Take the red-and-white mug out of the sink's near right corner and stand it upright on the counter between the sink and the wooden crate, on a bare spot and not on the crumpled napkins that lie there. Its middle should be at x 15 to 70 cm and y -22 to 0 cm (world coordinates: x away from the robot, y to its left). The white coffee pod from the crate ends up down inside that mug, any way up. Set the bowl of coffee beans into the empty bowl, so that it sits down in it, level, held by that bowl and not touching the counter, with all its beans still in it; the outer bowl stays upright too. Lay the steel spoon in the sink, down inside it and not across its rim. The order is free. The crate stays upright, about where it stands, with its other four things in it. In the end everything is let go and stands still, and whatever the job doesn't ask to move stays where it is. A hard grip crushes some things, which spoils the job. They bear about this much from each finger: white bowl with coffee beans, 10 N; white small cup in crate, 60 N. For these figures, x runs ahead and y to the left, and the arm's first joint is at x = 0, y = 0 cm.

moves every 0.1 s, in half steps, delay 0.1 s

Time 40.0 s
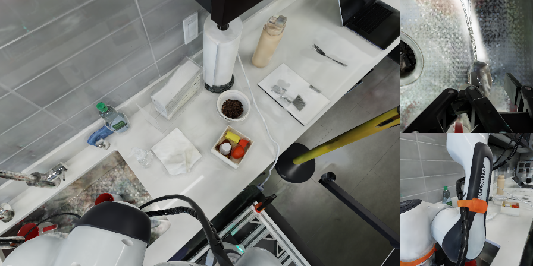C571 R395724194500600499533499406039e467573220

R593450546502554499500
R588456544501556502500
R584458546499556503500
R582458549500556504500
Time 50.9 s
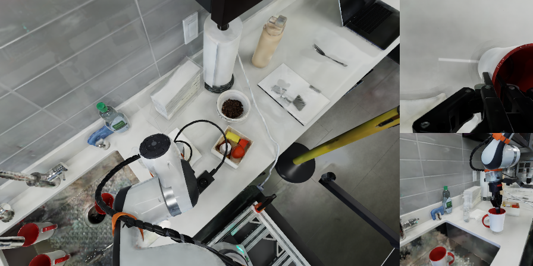C571 R486684258510597480427493432009e515545186

R560490564498494505491
R546490558498496505491
R546494562498496505491
R544494568498496505491
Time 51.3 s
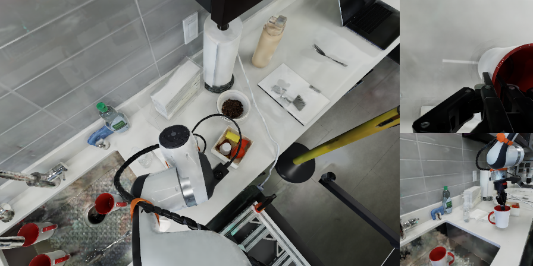C571 R497684263511597479427494432009e516545188

R543496570499494507491
R540496569499496507491
R522496558499496507491
R514504551501496506491
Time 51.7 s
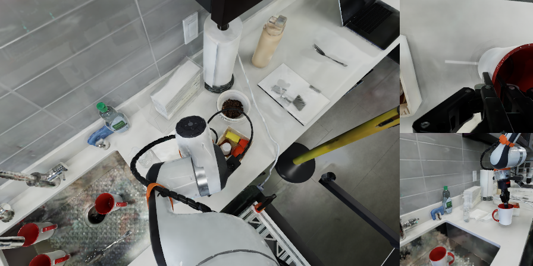C571 R505684269511597479427493432009e517545192

R507510548500494504491
R506512544500494504491
R506512544500494504491
R506512544501496506491
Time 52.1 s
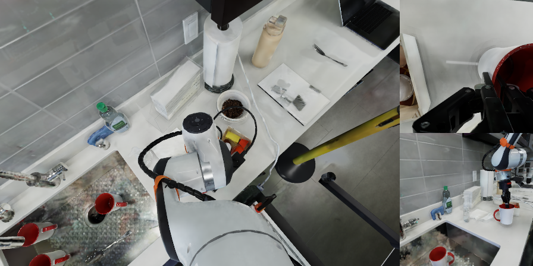C571 R508686271511597479428493431009e517545196

R502508541501496506491
R498508537501496506491
R494510534500496504491
R491512533500496504491
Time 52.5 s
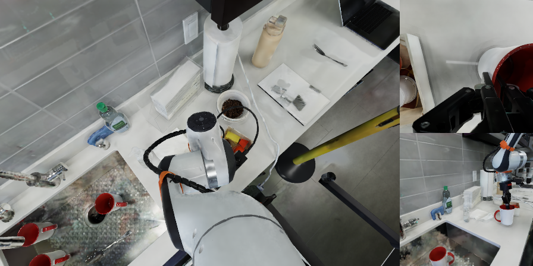C571 R509688272510597479428493431009e518545199

R491510533500496504491
R491504533
R492504530
R492504530
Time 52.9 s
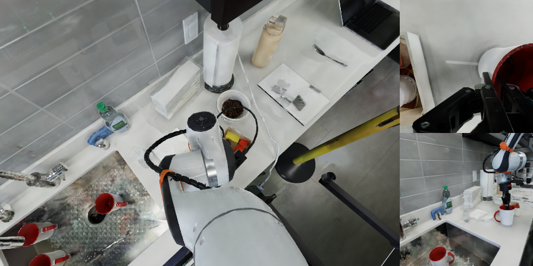C571 R509689273510597479428492431009e518545201

R492504529
R492504529502496504527
R492504526502496504527
R495502518500498504527
R497502508499498503517
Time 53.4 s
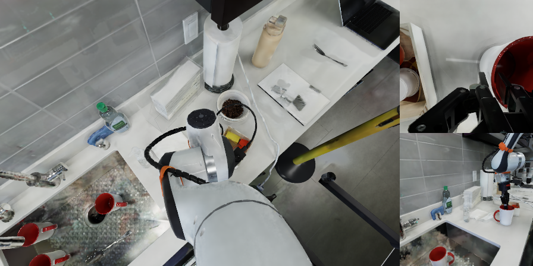C571 R508689276509597479429492430033e518545203

R500500500498500501508
R498500496
R497498495
R498496496
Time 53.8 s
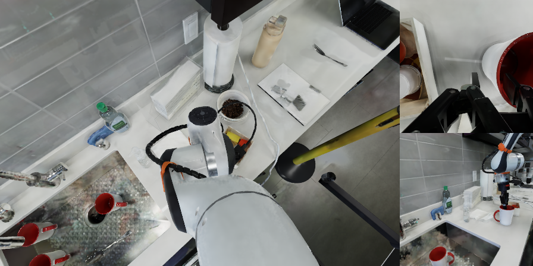C571 R509690277509597479429491430037e518545204

R498496496
R498496496
R498496496
R498496496
R498496496
R498496496
R498496496
R498496496
R498496496
R498496496
R498498496
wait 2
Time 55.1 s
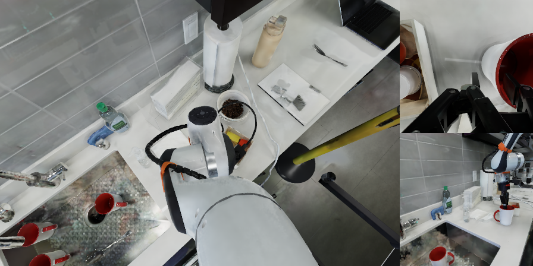C571 R509689276509597479429491430037e518545203

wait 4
R499482498
R499460498
R505434506504504500514
R510414517507506501514
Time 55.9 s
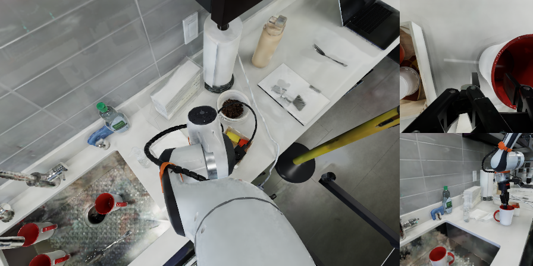C571 R508686275509597478428491431038e518545200

R528436540512520501512
R544464554514530502500
R559496567517540503500
R565518575518546505500
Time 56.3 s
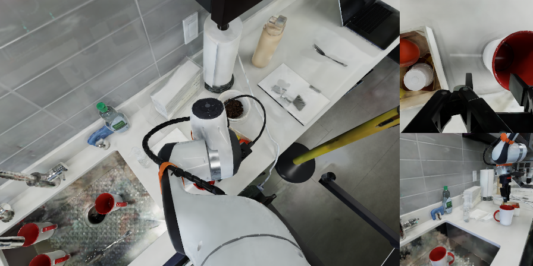C571 R513678281506599485419496441051e518544195

R563528581518548505500
R558532579517544503500
R546530569512536503500
R539528563512530501500
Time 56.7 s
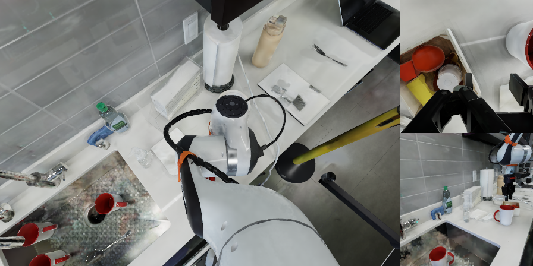C571 R521680289502600492409499458051e520545198

R534524557510526502500
R530522552510522502500
R529520546507518501500
R527518542507516501500
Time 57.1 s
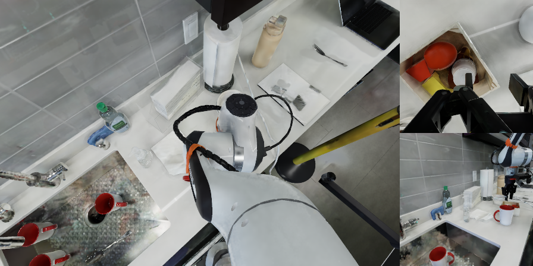C571 R523682293501600496406499466051e521545202

R522516536505512502500
R521516534505512502500
R523516533504512500500
R524516535506512499500
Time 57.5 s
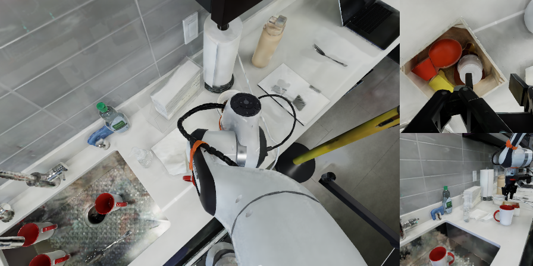C571 R525682296500600498404499472051e521545204

R524516535504512500500
R521516530504508500500
R519514526503506501500
R516514523
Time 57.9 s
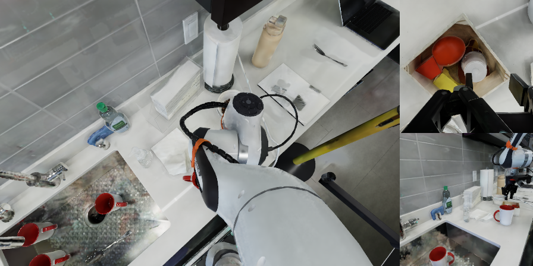C571 R526683297500600499403500475051e522545205

R515512522
R515512522
R515512522
R513512518
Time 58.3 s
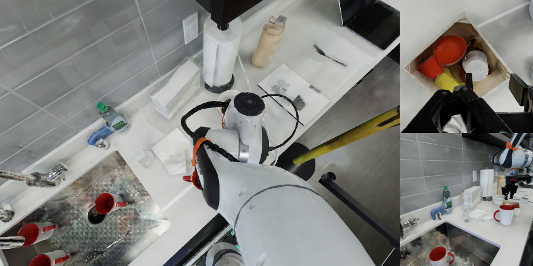C571 R527683298500600500403500476051e522545206

R509510514
R503506507
hold
hold
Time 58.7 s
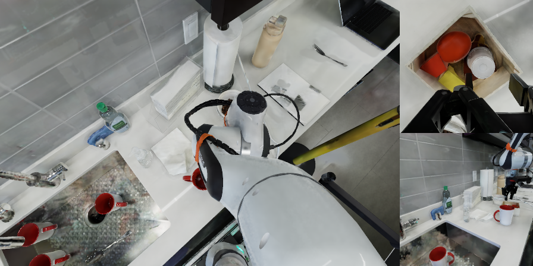C571 R528685300499600499403499477051e523546208

R501496497
R500496496
R500496496
R500496496
R500496496
R500496496
R500496496
R500496496
R500498496
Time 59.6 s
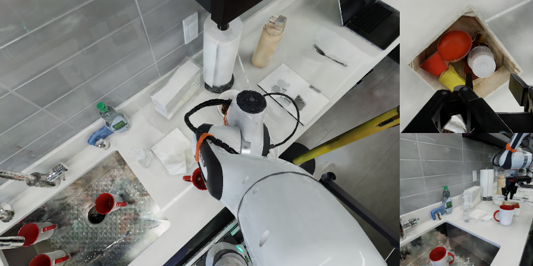C571 R528684301500600500403500476051e523546208

R499498494
R499500494
R499500494
R498502496
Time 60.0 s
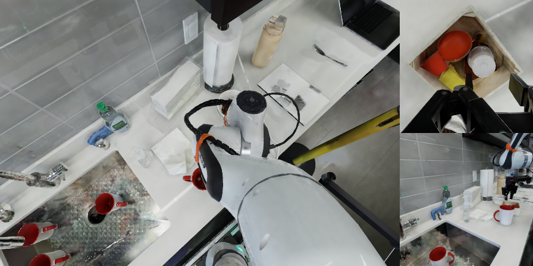C571 R528684300500600500403500476051e523546208

hold
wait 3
R501522502
R504540505
R504542505
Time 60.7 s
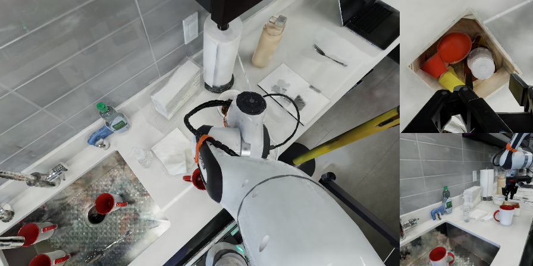C571 R528685299500600500403500476051e523546209

R505552506
R506552508
R507552510
R507548510
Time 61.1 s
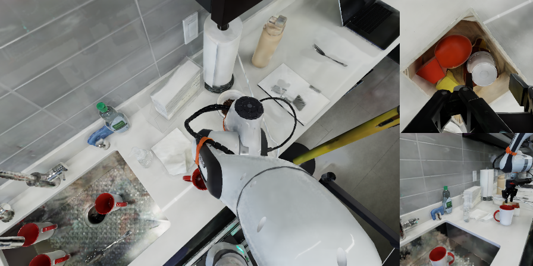C571 R528691299500600500403500475051e523547213

R507542510
R507532510
R505528511
R505528511
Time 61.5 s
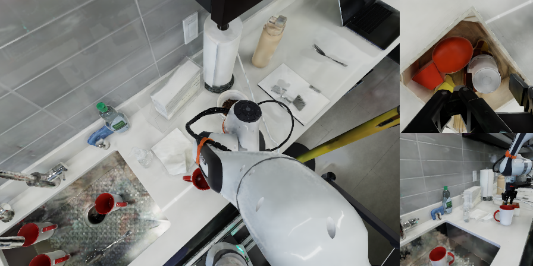C571 R528695299500600500403499475051e524548216

R505530511
R507530510
R506526508
R506520508
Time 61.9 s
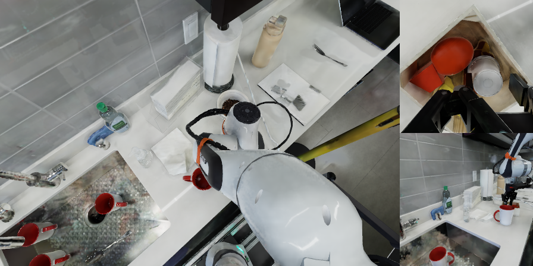C571 R528697299500600500403499475051e524548218

R504516509
R505512511
R505512511
R504512509
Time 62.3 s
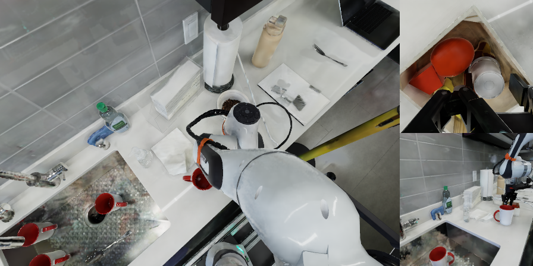C571 R528698299500600500403500475051e525549219

R502510508500502500460
R500506509500500500460
R499502507500500500460
R500500504500500500463
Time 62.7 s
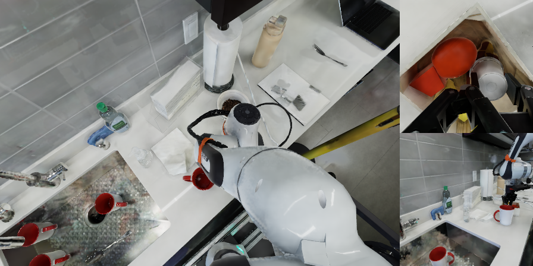C571 R529699300500600500403500476031e525549221

R500498500500500500469
R499498498500500500469
R501498497499500498469
hold
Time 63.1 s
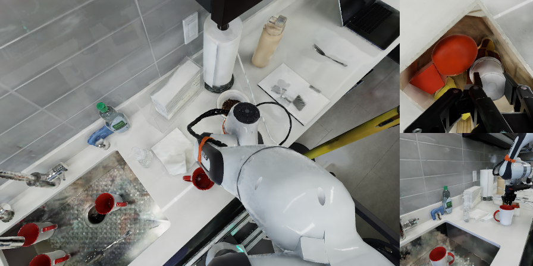C571 R529699301500600500403500476031e525550221

hold
hold
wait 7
R498482496
R498464496
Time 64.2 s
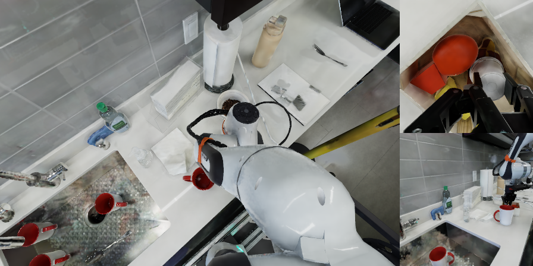C571 R529699300500600500403500476031e525549219

R499428498
R497394499
R483372479
R466362457
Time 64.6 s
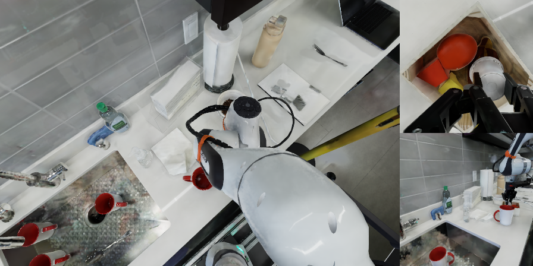C571 R529689300501600498403501476031e523547212

R442376426
R425392401
R423424391
R427446391
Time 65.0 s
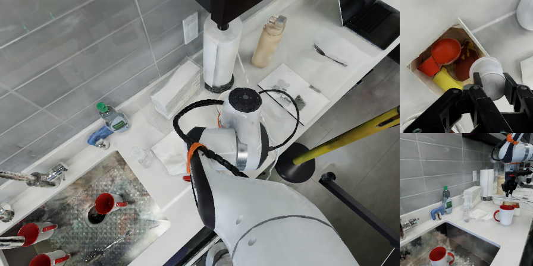C571 R521672291502600498403501475031e521545192

R433462399
R456478428
R461488437
R463496442
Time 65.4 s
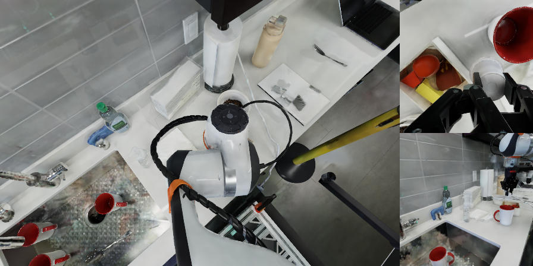C571 R513668280502600499403501475031e520546176

R461500446
R463502451
R467500458
R475500467
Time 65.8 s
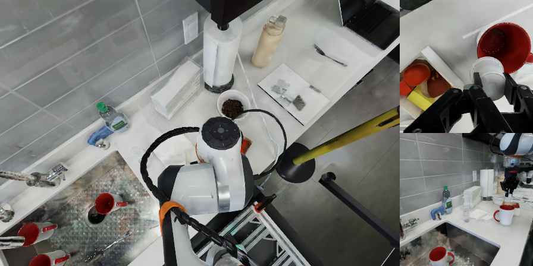C571 R508668273502600499403501475031e521548168

R480500472
R482500476
R482500477
R480502476
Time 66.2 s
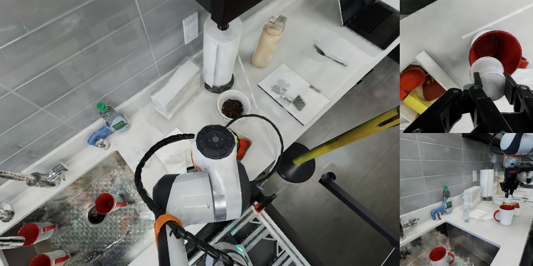C571 R507668271502600499403501476031e521549165

R480502476
R481502478
R485500483
R488500488
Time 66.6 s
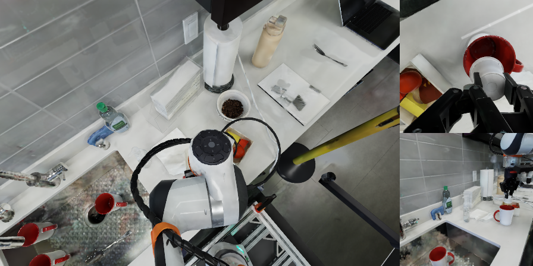C571 R505668268502600499403501475031e522550163

R491500491
R492502493
R493502495
R493502495
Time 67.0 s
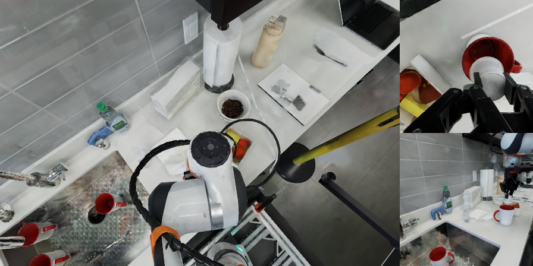C571 R505668268501600499403501476031e522550162

R494500496
hold
hold
R505500502
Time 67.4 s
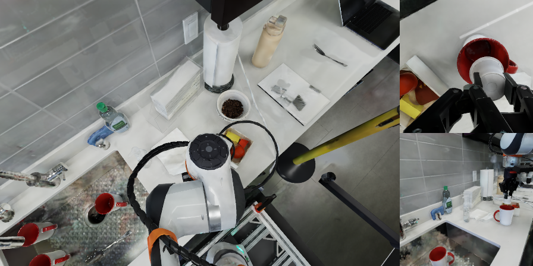C571 R503668267500600500403500476031e521551161

R505500502
R505502502
hold
hold
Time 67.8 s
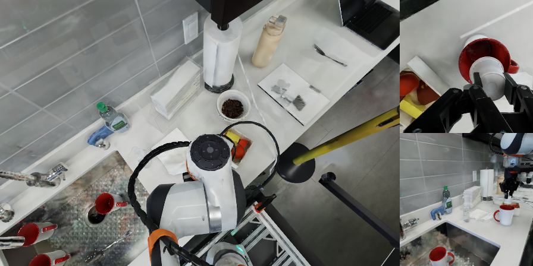C571 R504668267501600500403501477031e521551161

hold
hold
R498524501
R498546496
